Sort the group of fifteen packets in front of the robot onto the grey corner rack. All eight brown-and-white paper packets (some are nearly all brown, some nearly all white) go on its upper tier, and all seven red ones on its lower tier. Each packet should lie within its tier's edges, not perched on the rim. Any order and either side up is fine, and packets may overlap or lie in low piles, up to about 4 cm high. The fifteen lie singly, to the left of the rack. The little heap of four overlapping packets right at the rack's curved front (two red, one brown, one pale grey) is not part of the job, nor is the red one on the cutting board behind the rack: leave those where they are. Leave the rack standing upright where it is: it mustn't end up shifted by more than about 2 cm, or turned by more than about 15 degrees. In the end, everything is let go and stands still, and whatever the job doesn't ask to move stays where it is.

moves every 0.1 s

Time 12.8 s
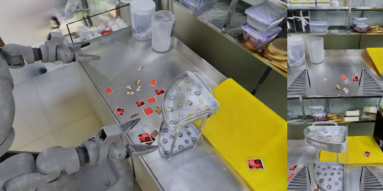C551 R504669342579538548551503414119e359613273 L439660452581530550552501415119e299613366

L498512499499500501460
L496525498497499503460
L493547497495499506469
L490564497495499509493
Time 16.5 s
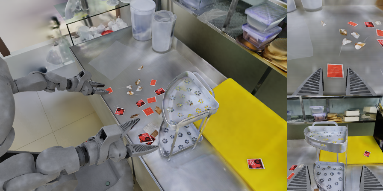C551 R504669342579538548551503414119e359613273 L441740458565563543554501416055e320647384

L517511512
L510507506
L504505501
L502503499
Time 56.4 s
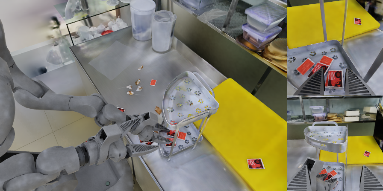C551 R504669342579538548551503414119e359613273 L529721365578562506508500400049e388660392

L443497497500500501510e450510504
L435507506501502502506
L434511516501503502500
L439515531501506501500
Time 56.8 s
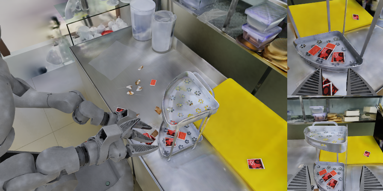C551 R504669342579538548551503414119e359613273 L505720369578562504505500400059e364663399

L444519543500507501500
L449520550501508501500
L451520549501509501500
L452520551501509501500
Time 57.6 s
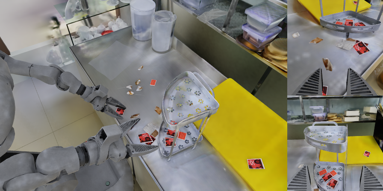C551 R504669342579538548551503414119e359613273 L469733410577562487483500401059e330642433

L459518540501507502500
L470513528500505501500
L479510518500504501500
L489505508
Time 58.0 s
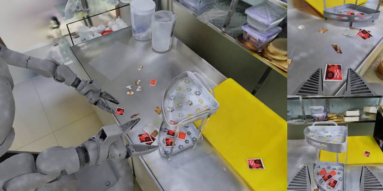C551 R504669342579538548551503414119e359613273 L459738420576563482477500403059e326633439

L495502503e497500497
L498501500e497502496
L498502499
L497503500
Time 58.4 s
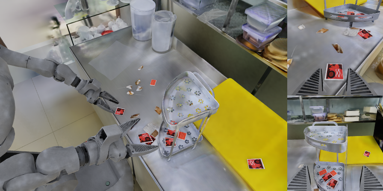C551 R504669342579538548551503414119e359613273 L459737421576562482477500403059e326633439

L497502500
L498502500
hold
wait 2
L511506498
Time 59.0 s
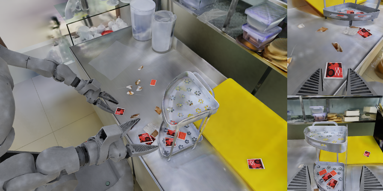C551 R504669342579538548551503414119e359613273 L459739421575563482476500403059e326634439

L522512496
L520510496
L514506500
L506505499
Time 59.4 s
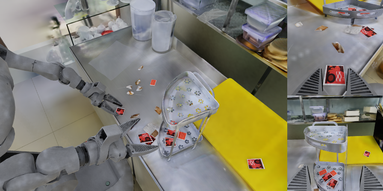C551 R504669342579538548551503414119e359613273 L464743420575563482477500403059e331639438

L503502498
L502501498
L502501497
L502500498500500499478
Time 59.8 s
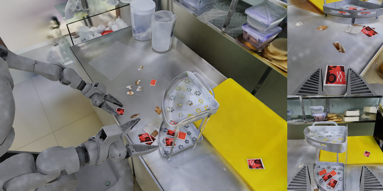C551 R504669342579538548551503414119e359613273 L465744420575563482477500403059e332639437

L501500497500500499478
L500500497500500500490
L500500498500500500493
L499492498500500500493
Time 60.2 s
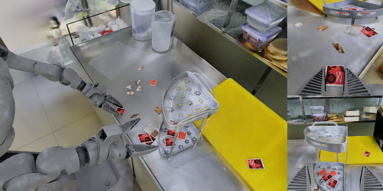C551 R504669342579538548551503414119e359613273 L465743419576563482476501403044e331639437

L497484499500500500494
L495476502500500500504
L493473502
L495484500
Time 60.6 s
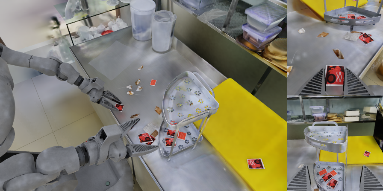C551 R504669342579538548551503414119e359613273 L464734420576563482476501403044e328635439

L496496498
hold
hold
hold
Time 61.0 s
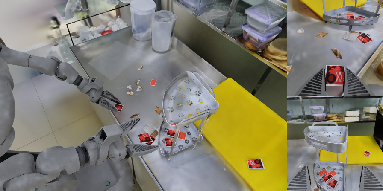C551 R504669342579538548551503414119e359613273 L463734420576563482476501403044e328635439

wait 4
L511497496500500500507
L522494491
L544487481500499499500
L561482476
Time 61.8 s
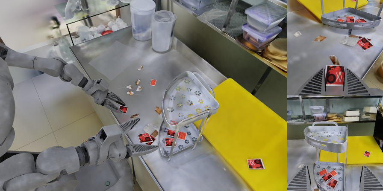C551 R504669342579538548551503414119e359613273 L473732414575564482477500403044e335640438

L571476474500498498500
L574474476
L574475474
L574477476501499499500
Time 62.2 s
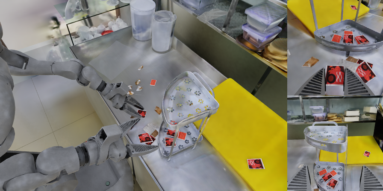C551 R504669342579538548551503414119e359613273 L500725402575564484479500402044e357652433

L576480478e572517481
L577483479500499498500e573510480
L575490479
L573495483
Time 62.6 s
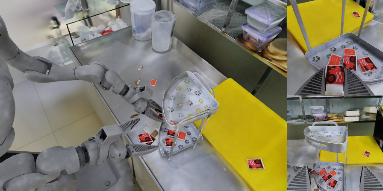C551 R504669342579538548551503414119e359613273 L524723395576564485480500402044e382656427

L559504489
L544512492
L525520495
L514521496
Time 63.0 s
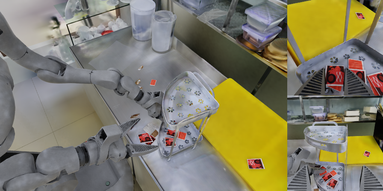C551 R504669342579538548551503414119e359613273 L542729392576563485481500402044e399652423

L506512496500501500514
L503502497500501500511
L502497497500501499506
L501499497
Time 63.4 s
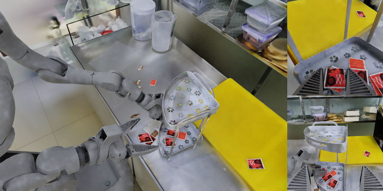C551 R504669342579538548551503414119e359613273 L543732392576563485481500402054e401652423

L501499497
L500500497
L500500498
hold
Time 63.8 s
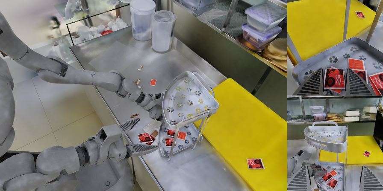C551 R504669342579538548551503414119e359613273 L543731392577563485480500402054e400652423

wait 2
L497488500
L494477501
L483474505
L473477508
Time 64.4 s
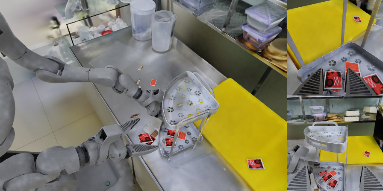C551 R504669342579538548551503414119e359613273 L539722392577562484479500402054e395653425

L454488513500499501510
L441497517501499501510
L443507528501499502506
L452510536
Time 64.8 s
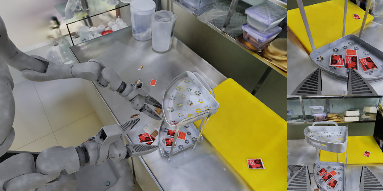C551 R504669342579538548551503414119e359613273 L522720398577562485480501402063e378656429

L468513553500498501500
L480516563
L489517572500498500500
L493517574e494487520
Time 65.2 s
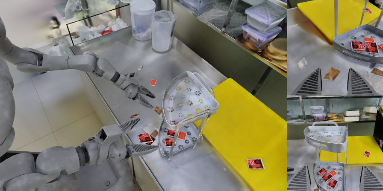C551 R504669342579538548551503414119e359613273 L512727425576563486482500402063e367651439

L497515576501498500500e500487518
L497515574501497500500
L498513576
L498512577500498499500
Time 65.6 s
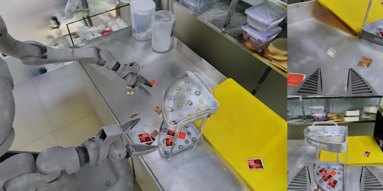C551 R504669342579538548551503414119e359613273 L510735453576563487484500401063e370645446

L499509573500497499500
L500507567501497499500
L502503549
L503501533
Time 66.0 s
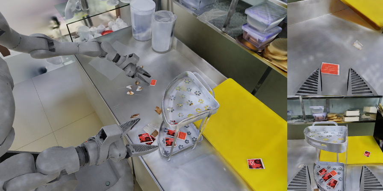C551 R504669342579538548551503414119e359613273 L508739476577563490486500401063e377640451

L503499515
L503497506
L502498500
L502498500
L502498500
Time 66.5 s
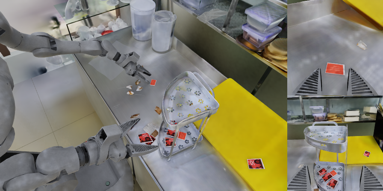C551 R504669342579538548551503414119e359613273 L509738478577563490487501401063e380639452

hold
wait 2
L512506499
L524512497
L522508497
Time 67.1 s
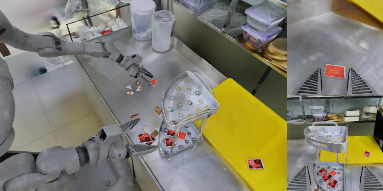C551 R504669342579538548551503414119e359613273 L514742478577563490487501401063e387639451

L514503499
L505504501
L502504500
L501502500
